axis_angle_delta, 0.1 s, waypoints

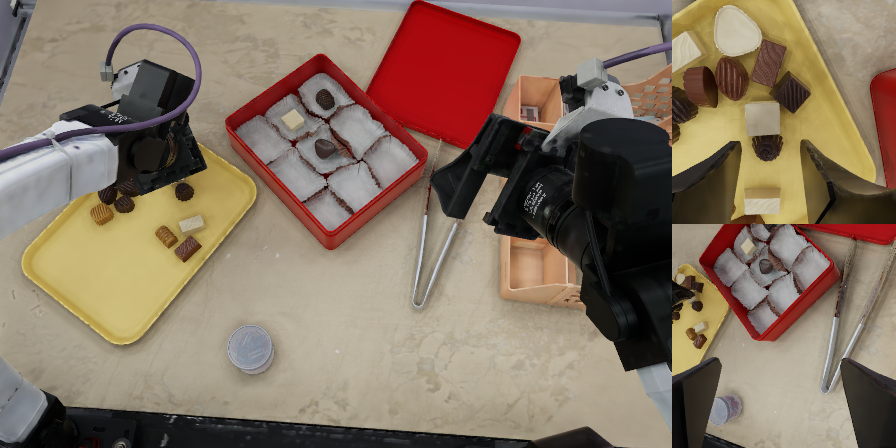R 282 -177 263, 76 34 -56, 8 -90 -43, 87. L 379 214 52, 49 20 -85, 47 -88 6, 45. Camera -3 -43 808, 38 2 -92, 7 -100 1

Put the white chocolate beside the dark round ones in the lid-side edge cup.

right position: 0.0 0.0 0.0
left position: 0.5 0.5 -0.5; rotation: 0.77 0.07 0.64 1.8; gripper: 4.5
